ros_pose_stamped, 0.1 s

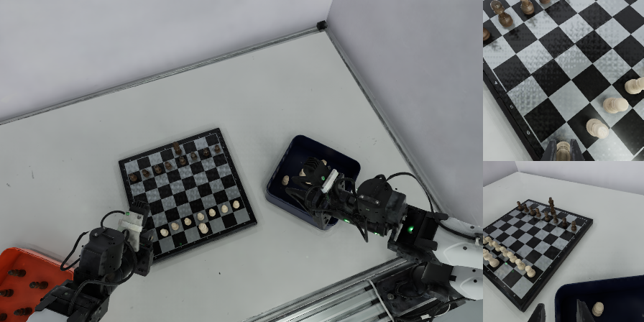R 277 -191 139, 73 56 -39, 57 -81 -10, 26. L 315 152 47, 50 -39 -77, -62 -78 0, 10. Camera 127 -12 771, 36 -14 -92, -36 -93 0
right_pose: {position: {x: 0.2770, y: -0.1913, z: 0.1394}, orientation: {x: -0.804, y: -0.225, z: -0.510, w: 0.208}}
right_gripper: {position: 0.0259}
left_pose: {position: {x: 0.3153, y: 0.1517, z: 0.0473}, orientation: {x: 0.889, y: -0.309, z: 0.319, w: 0.110}}
left_gripper: {position: 0.0098}

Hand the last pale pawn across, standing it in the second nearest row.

right_gripper: {position: 0.0260}
left_gripper: {position: 0.0251}
